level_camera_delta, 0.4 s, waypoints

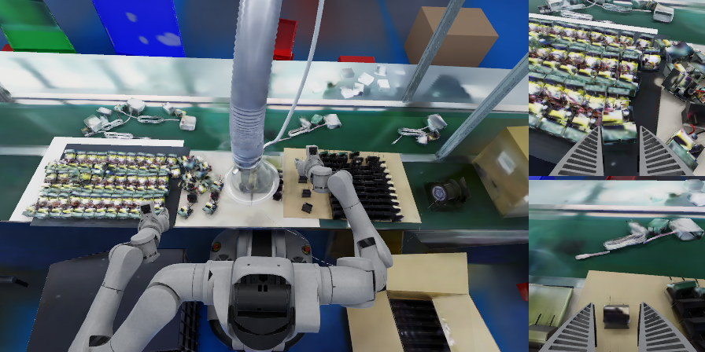R 202 1162 841, -6 68 73, 100 0 8, 54. L -407 1169 575, -18 70 69, 97 0 26, 43. Camera 1245, 2 84 54, 100 -2 0

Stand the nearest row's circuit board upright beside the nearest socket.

R492494457509476495501 L544487497513527510494
